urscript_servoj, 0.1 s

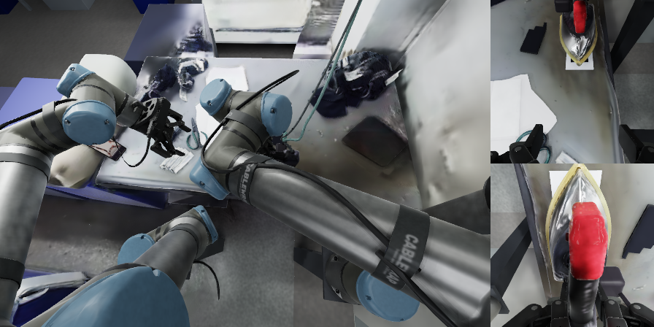R joints -27 -99 -103 -93 79 -24, 348 -27 165, -1 -43 -90, 100 0 -1, 32. L joints -55 -71 -125 -90 66 128, 354 263 203, 0 -50 -86, -100 0 0, 87. Camera 85 -6 752, 36 11 -93, 11 -99 -7
servoj([-0.4636, -1.7227, -1.7973, -1.6261, 1.3865, -0.4272]) # right
rq_move(161) # right
servoj([-0.9642, -1.2454, -2.1784, -1.5794, 1.1594, 2.2333]) # left
rq_move(2) # left

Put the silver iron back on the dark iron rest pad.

servoj([-0.4892, -1.7016, -1.7993, -1.6335, 1.3860, -0.4245]) # right
rq_move(255) # right
rq_move(0) # left
